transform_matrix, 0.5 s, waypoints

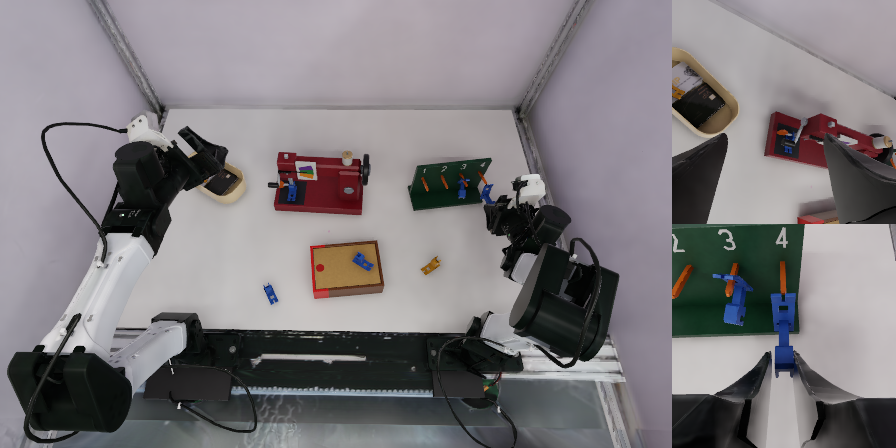R 333 -387 93, 95 12 -29, 13 -99 -1, 14. L 344 273 259, 95 -9 -30, 8 -86 51, 82. Camera -147 -22 874, 48 2 -88, 2 -100 -1
right matrix: 0.287 0.127 0.949 0.333 0.026 -0.992 0.125 -0.387 0.957 -0.011 -0.288 0.093; gripper: 0.014
left matrix: 0.308 0.078 0.948 0.344 0.503 -0.859 -0.093 0.273 0.807 0.506 -0.304 0.259; gripper: 0.082

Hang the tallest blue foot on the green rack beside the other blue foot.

right matrix: 0.263 0.132 0.956 0.335 0.036 -0.991 0.127 -0.387 0.964 0.001 -0.266 0.097; gripper: 0.000
left matrix: 0.307 0.078 0.948 0.344 0.504 -0.859 -0.093 0.273 0.807 0.506 -0.303 0.259
